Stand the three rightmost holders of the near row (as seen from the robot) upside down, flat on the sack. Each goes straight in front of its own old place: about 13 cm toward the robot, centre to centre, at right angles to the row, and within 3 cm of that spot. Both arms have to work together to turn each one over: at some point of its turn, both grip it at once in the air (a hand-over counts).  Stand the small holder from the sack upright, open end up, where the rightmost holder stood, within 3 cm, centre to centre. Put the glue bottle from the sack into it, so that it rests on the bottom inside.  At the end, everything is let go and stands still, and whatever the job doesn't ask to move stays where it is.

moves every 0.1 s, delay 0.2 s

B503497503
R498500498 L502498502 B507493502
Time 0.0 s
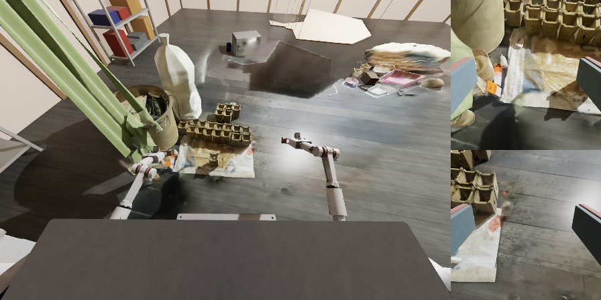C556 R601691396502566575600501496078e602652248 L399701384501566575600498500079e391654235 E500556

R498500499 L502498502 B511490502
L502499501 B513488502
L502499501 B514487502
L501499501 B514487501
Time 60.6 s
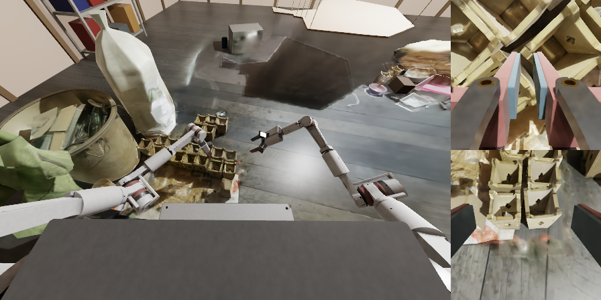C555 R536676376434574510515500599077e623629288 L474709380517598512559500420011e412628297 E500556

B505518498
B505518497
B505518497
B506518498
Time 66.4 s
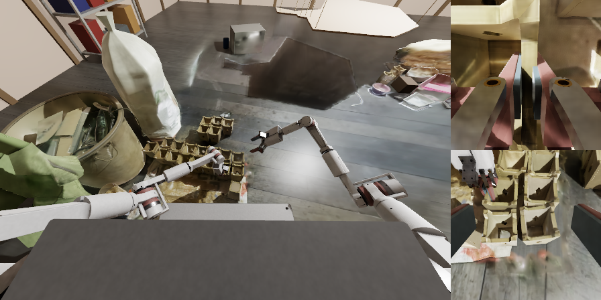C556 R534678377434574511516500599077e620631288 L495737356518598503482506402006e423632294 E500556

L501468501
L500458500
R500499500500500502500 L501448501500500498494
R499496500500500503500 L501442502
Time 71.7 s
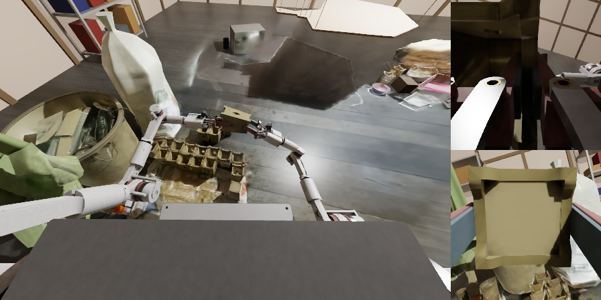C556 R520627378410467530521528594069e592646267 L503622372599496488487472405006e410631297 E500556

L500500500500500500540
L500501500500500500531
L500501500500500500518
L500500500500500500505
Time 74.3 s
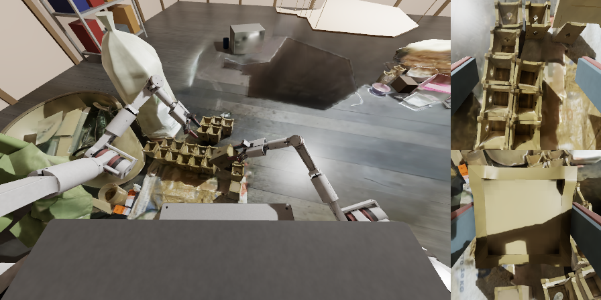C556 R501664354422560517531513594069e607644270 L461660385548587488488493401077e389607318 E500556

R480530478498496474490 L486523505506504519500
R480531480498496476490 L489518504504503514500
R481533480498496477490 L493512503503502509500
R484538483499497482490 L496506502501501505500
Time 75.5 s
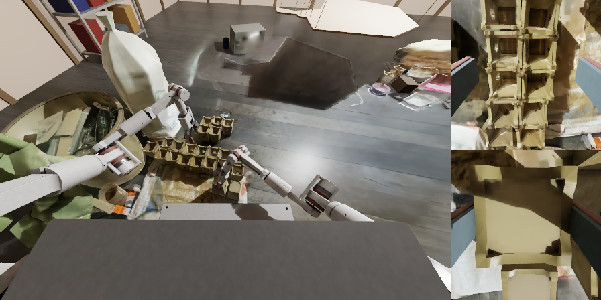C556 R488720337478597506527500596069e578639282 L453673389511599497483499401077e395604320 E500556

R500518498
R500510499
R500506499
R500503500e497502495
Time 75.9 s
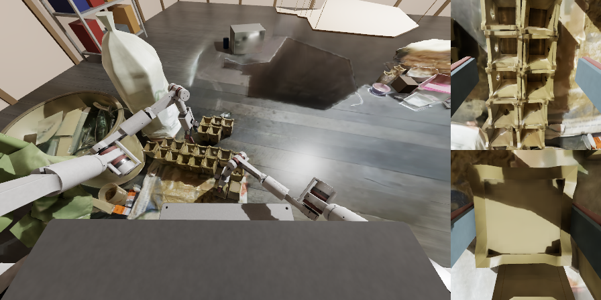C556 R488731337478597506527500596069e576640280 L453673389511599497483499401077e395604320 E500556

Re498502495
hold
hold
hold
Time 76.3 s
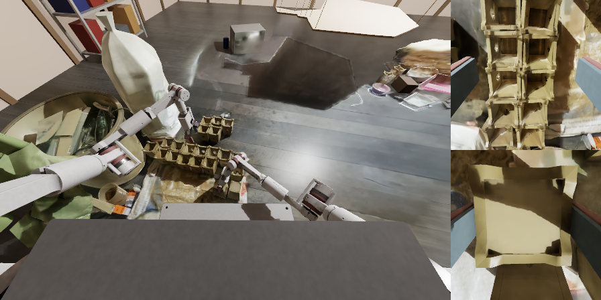C556 R487731337478597506526500596069e575640279 L453673389511599497483499401077e395604320 E500556

R500502500
R500504500
R500500500
R500500500
hold
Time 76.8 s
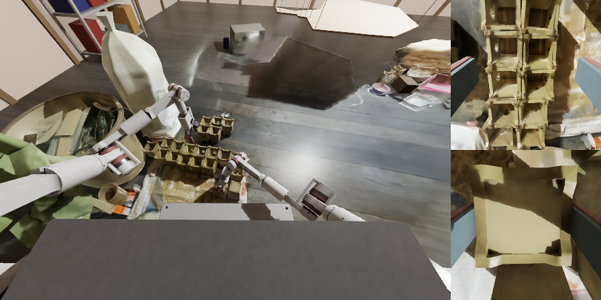C556 R487731337478597506526500596069e575640279 L453673389511599497483499401077e395604320 E500556

R500500500
R501499500
hold
R500500500500500500514
R500501500500500500511
R500501499500500500509
hold
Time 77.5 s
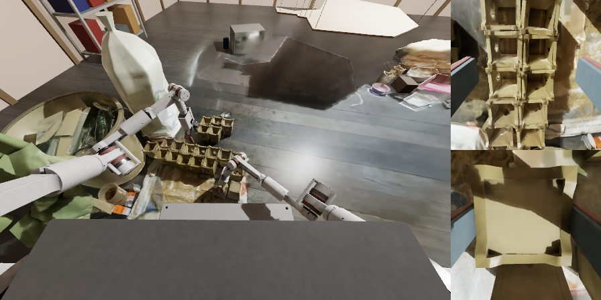C556 R487731337478597506526500597072e575640279 L453673389511599497483499401077e395604320 E500556

hold
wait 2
R500494500
R500489500
R502479503 L502505498
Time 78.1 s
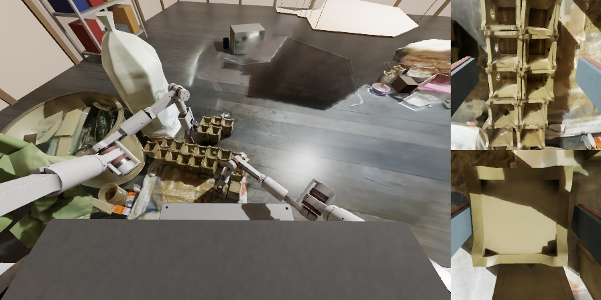C556 R487731336478597506526500597077e575640279 L453673389511599497483499401077e395605320 E500556

R504470504500500501500 L504510495501499499500
R511463511501499504500 L507521489501499498500
R518458517502499506500 L510530484501500497500
R529461525502499508500 L514540478501499496500
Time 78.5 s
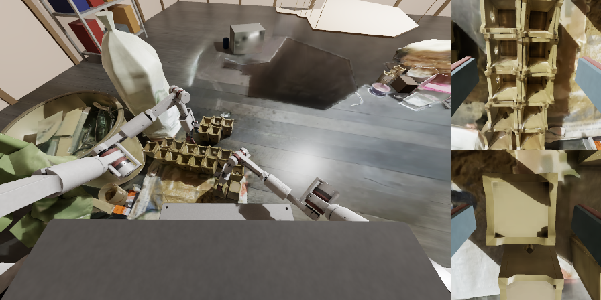C556 R488722337478597506526500597077e577640280 L454675388512599498483500401077e395606320 E500556

R535465531502498510500 L517548474501499495500
R541468535502498511500 L517552471501499494500
R544470537503498512500 L516551472501499494500
R545471538503499512500 L513543475500499496500
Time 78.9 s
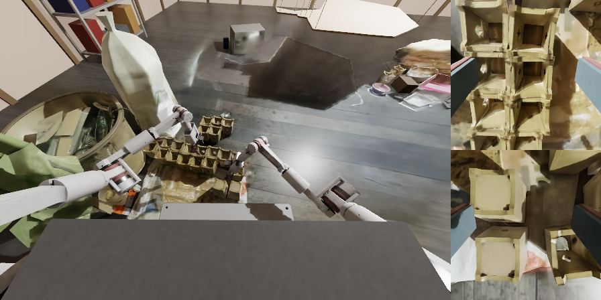C556 R501703348463593507522501597077e594639283 L461694378519598501485504401077e393619309 E500556

R545471537502499511500 L511534480500499497500
R543471536502499511500 L508522487
R542472535502499511500 L504514492
R535478528502499509500 L502506497
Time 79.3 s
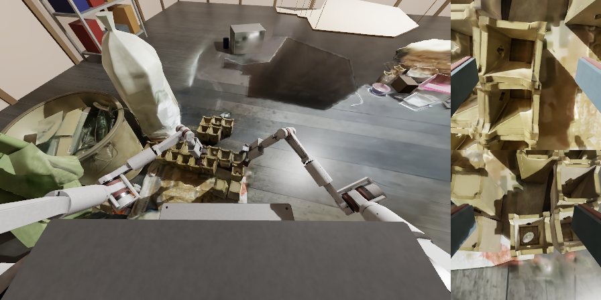C556 R517691361448585509519501598077e609637284 L466709370525597503486506401077e392628300 E500556

R528481523502499508500e509495504
R519487516501499505500
R512493510500500503500
R505497505
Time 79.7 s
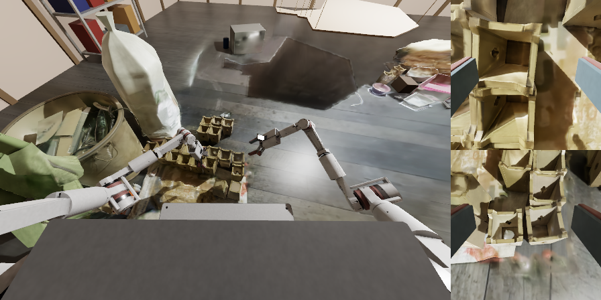C556 R533680374435575511516500599077e617633286 L467712368525597503486506401077e392629298 E500556

R501500501
R500500500
hold
hold
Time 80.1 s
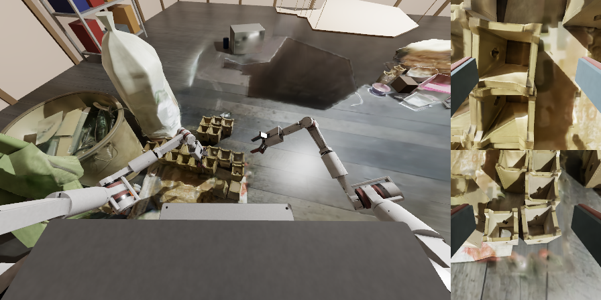C556 R535678376434574511516500599077e618633287 L467712368525597503486506401077e392629298 E500556

L499506500500502499462
L498510500500504499462
L498519499500505499472
L498527500500507499491
L500532499499506500500
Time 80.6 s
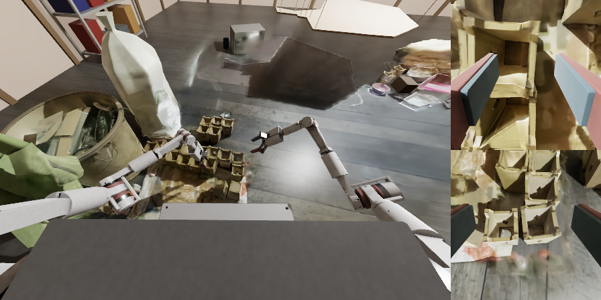C556 R535678376434574511516500599077e618633287 L466716368526596502482507402043e393629298 E500556

L503535499499504500500
L506530499
L507524499
L505516499
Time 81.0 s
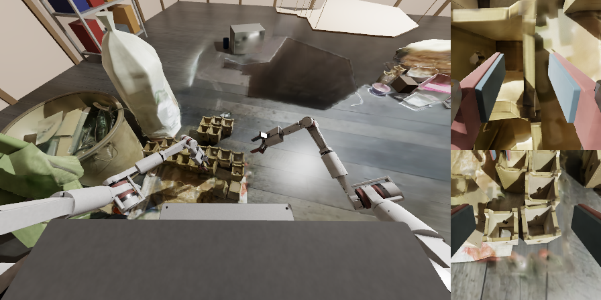C556 R535678376434574511516500599077e618633287 L467730368527596499474506404038e398629299 E500556

L503510499
L501505500
L501501500
hold
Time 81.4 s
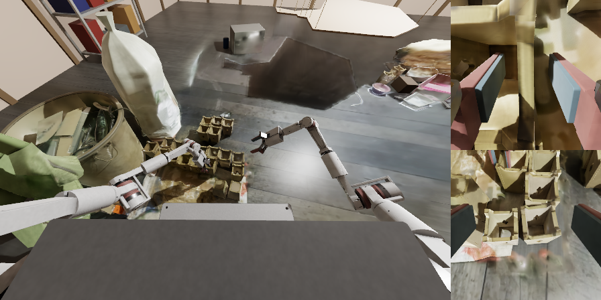C556 R535678376434574511516500599077e618633287 L469736367527596498474506404038e402629300 E500556

hold
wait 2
L500500500500501500462
L500500500500501500462
L500500500500500500475
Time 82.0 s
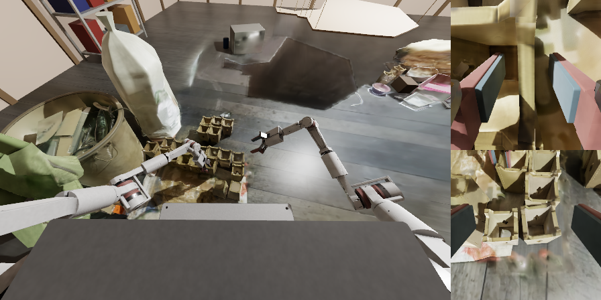C556 R535678376434574511516500599077e618633287 L469736367527596498474506404032e402629300 E500556

L499501499500500500494
L500500501500500500494
L500500500500500500494
hold
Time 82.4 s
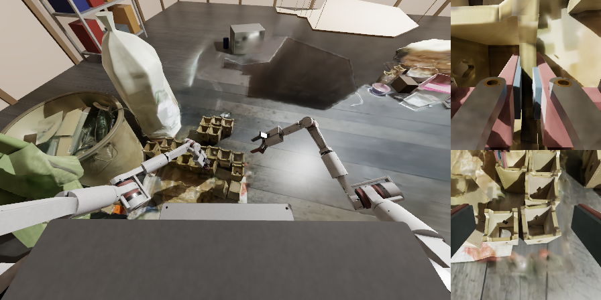C556 R535678376434574511516500599077e618633287 L469736367527596499474506404006e402629300 E500556

hold
L500499500
L500498500
L501489500
L500480500
L499468501
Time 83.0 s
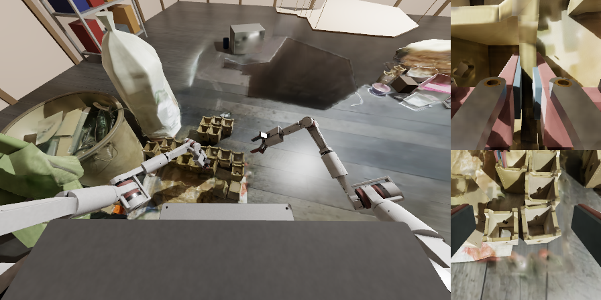C556 R535678376434574511516500599077e618633287 L469736367527596499474506404006e402629300 E500556

R500500500 L499458501
R500495500500501504500 L501449501500500499494
R499491499500501507500 L502442501500500498494
R500487499500502511500 L505442503498499493494
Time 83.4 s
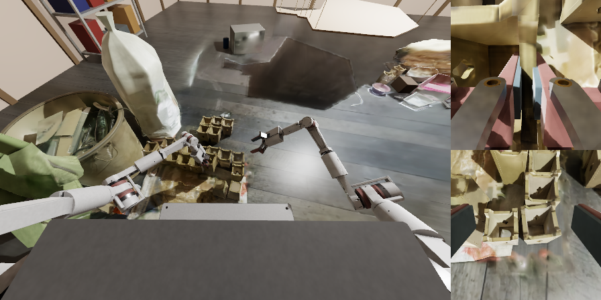C556 R535678376434574511516500599077e618633287 L469722367527596498474506404006e397629300 E500556

R500482500500503515500 L508444503496498490494
R500478499500504519500 L513446504495497485494
R499473499500504522500 L518448505493496481494
R500473499499504523500 L518450505491495478494
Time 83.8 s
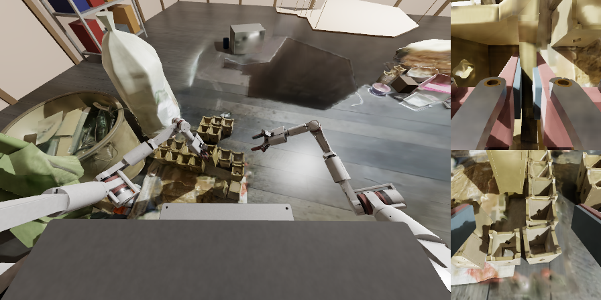C556 R534670376420558514519503598077e619635281 L473695367539592494477503403006e390626302 E500556

R499473500499505523500 L520450505491495476494
R499472499500505524500 L520451504490495476494
R499472498500504524500 L520451504490495476494
R499472499499504523500 L521451505491495476494
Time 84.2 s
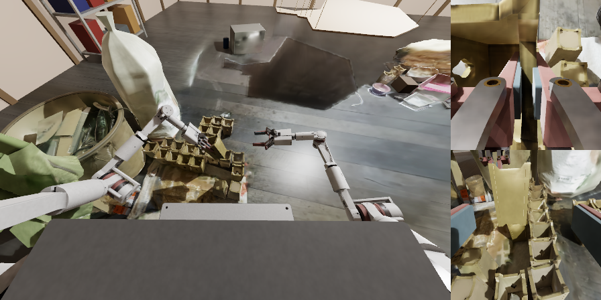C556 R534658376407531519522509597077e616640275 L480675368565575486483497402006e389624303 E500556

R499471500499504523500 L521451505491495475494
R498471499500504523500 L521451504490495475494
R498472499500504524500 L521452503490496476494e524508494
R499473499500504523500 L520454503491496477494e527509493
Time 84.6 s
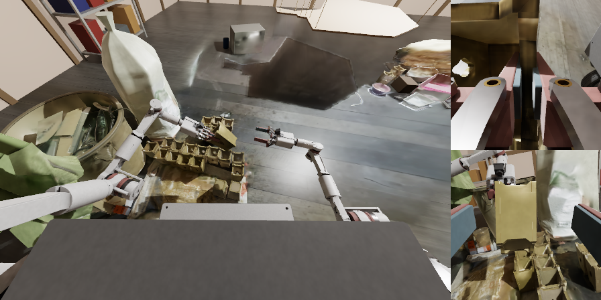C556 R534643376404492526524518596077e607644269 L491650370591538483488486402006e394626301 E500556

R499473500499504522500 L520453504491495477494
R499478500499503518500 L515463503492496481494
R498483499500502514500 L512471502493497485494
R499488500500501510500 L509480501496498490494
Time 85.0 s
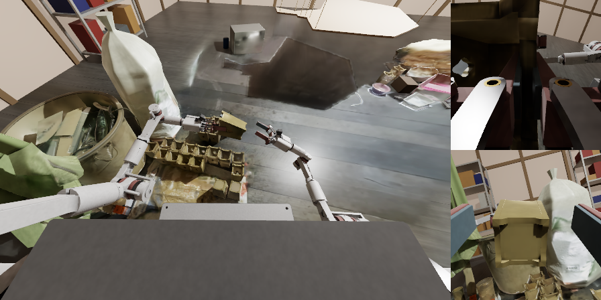C556 R534631376414460531522525594077e595646266 L499630372599503486487476404006e404630298 E500556

R499493500500501506500 L505488500498499494494
R500497500 L502495500499500497494
hold
hold
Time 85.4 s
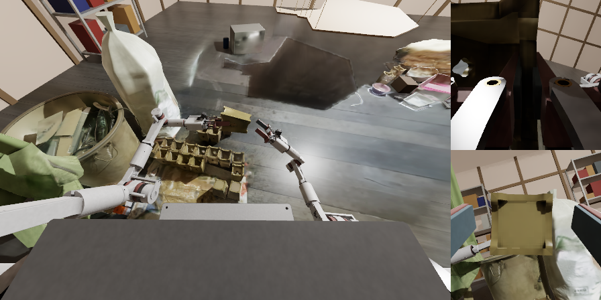C556 R534627375420449532520528594077e589646266 L502622372599489489486471405006e409631296 E500556

hold
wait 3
R496500501
R492500501
R484499503
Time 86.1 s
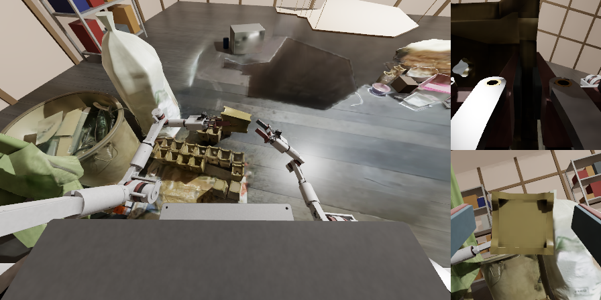C556 R534627375420449532520528594077e589646266 L503622372599488489486471405006e409631296 E500556

R478499504499500500500
R476498504
R477498504
R484498503
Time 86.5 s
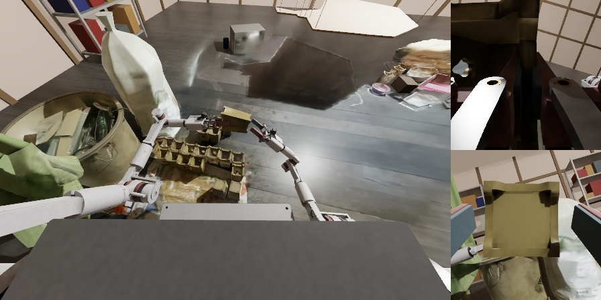C556 R527627377421449533521529593077e585646267 L503622372599488489486471405006e409631296 E500556

R491499502
R496500501
hold
hold
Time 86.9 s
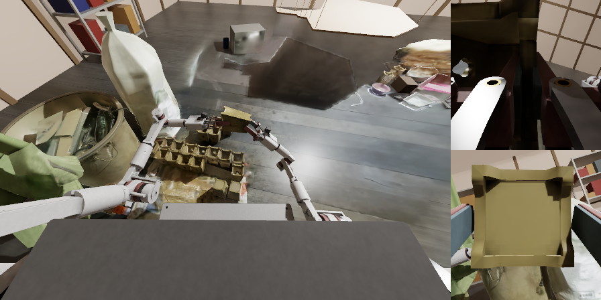C556 R521626378421449533520529594077e582645268 L503622372599488489486471405006e409631296 E500556

hold
R500500500500500501460
R500500500500500501460
R500500501500500500460
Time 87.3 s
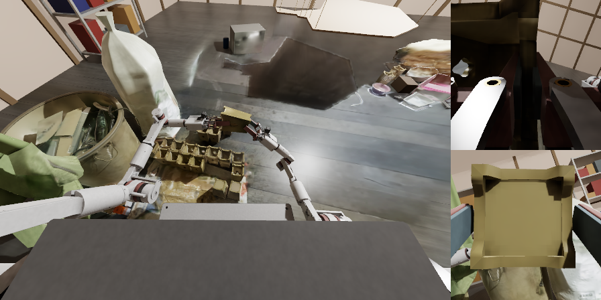C556 R521626378421449533520529594074e582645268 L503622372599488489486471405006e409631296 E500556

R500500500500500500460
R500500500500500500460
hold
hold
